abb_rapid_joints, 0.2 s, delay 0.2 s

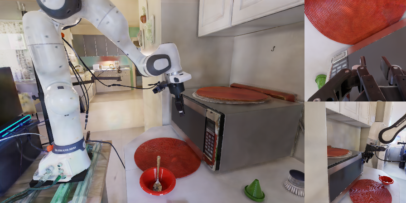R joints 26 -4 -20 -139 -10 148 40, 535 51 257, 23 -3 -97, 40 91 7, 29. Camera 276 -637 526, 15 95 -27, 99 -16 -2
MoveAbsJ [26.0,-4.5,-19.9,-138.6,-10.1,147.5,39.8], vmax, fine, tool0;
g_MoveTo 29.5;

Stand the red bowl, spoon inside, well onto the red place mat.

MoveAbsJ [27.0,-13.8,-30.3,-151.9,8.0,157.5,16.7], vmax, fine, tool0;
g_MoveTo 29.4;
